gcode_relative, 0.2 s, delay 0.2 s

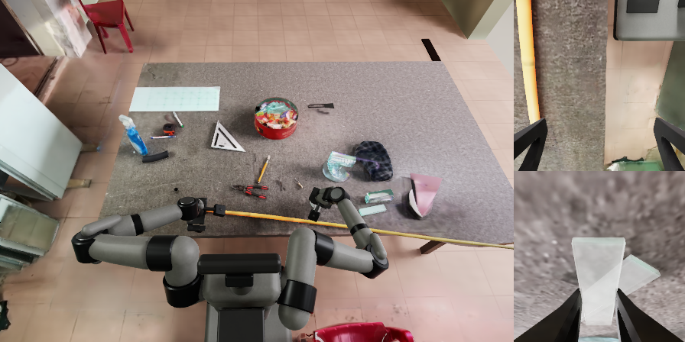R 437 -353 18, 27 -15 -95, 48 88 0, 27. L 302 181 139, -2 1 -100, -100 0 2, 89. Camera -172 -29 1256, 53 -2 -84, -2 -100 1

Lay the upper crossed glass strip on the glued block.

T1 G91 G1 X-5.2 Y-15.1 Z26.4 A0.3 B0.4 C-3.0 S0.0
